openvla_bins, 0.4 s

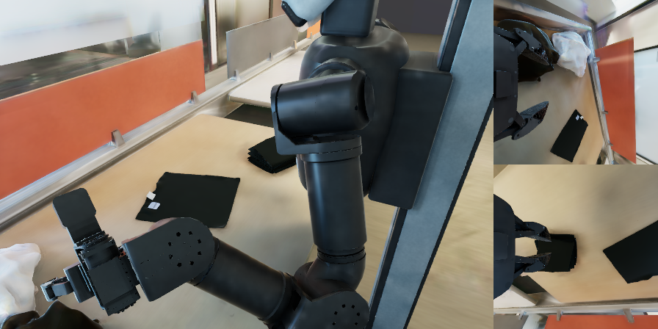R 171 -74 1327, -38 51 77, -58 -78 23, 30. L -312 200 644, -53 20 82, 75 -33 57, 92. Camera 730, 0 -86 -51

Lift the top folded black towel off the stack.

132 130 132 128 129 129 84 128 128 128 128 128 128 255
